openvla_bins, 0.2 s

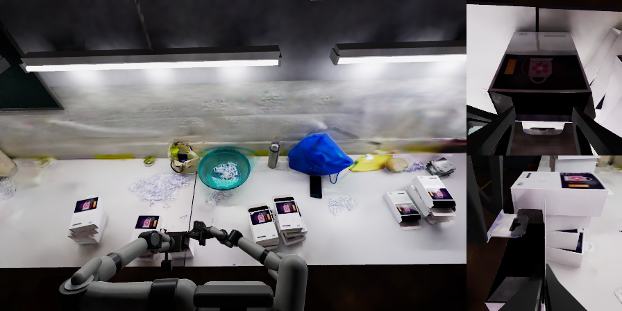R -232 400 1129, -97 17 15, -3 -76 65, 2. L -283 429 1070, 2 45 89, -100 5 0, 50. Camera 1289, -3 -65 -76

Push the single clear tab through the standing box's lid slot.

128 128 128 128 128 128 0 130 125 134 130 125 123 112
